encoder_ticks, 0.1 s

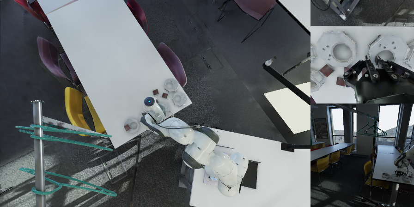R joints -18 42 -12 -102 16 142 7, 574 -311 30, 0 2 -100, 73 69 2, 23. Camera 469 -36 1442, 6 -25 -97, -98 -22 0
1848,2521,1914,887,2227,3662,2131,23

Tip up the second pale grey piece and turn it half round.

1966,2452,1815,761,2291,3698,2527,0
